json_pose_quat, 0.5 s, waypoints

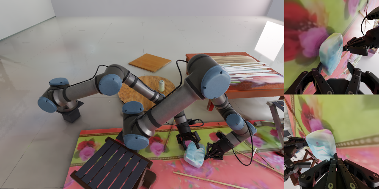R 108 -726 27, -46 54 -71, -6 -81 -58, 0. L 106 -640 57, -42 -61 -67, -5 -73 69, 88. Camera -538 -625 908, 71 37 -60, 46 -89 0
{"right": {"position": [0.108, -0.726, 0.027], "rotation": [0.303, -0.922, -0.044, 0.236], "gripper": 0.000}, "left": {"position": [0.106, -0.640, 0.057], "rotation": [0.355, 0.909, -0.102, -0.192], "gripper": 0.088}}

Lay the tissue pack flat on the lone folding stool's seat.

{"left": {"position": [0.108, -0.642, 0.078], "rotation": [0.400, 0.890, -0.110, -0.191], "gripper": 0.087}}
